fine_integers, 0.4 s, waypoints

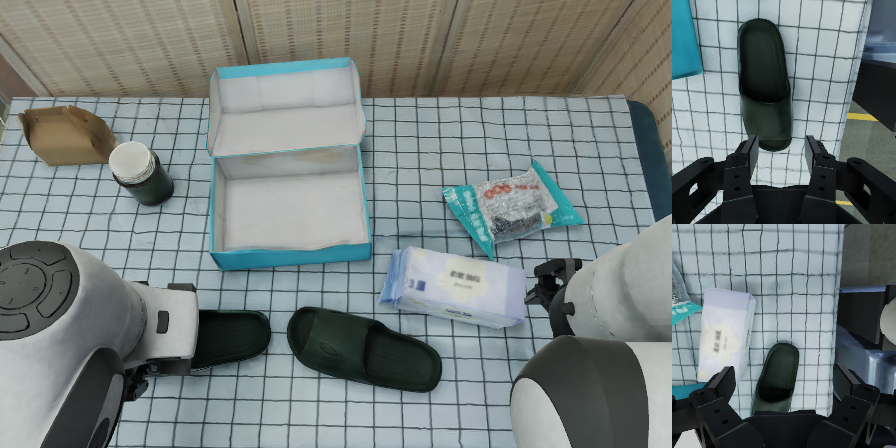R 327 -250 304, -2 1 -100, -100 0 2, 85. L 331 228 230, 1 13 -99, -100 -4 -1, 42. Camera 254 -18 849, 37 0 -93, 0 -100 0
32722,-25026,30366,22146,-22188,-258,8497,33063,22812,23023,-21927,21086,1281,4220

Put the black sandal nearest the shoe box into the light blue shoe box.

32722,-25026,30366,22146,-22188,-258,8497,32366,20666,10195,-21944,19757,2931,4206
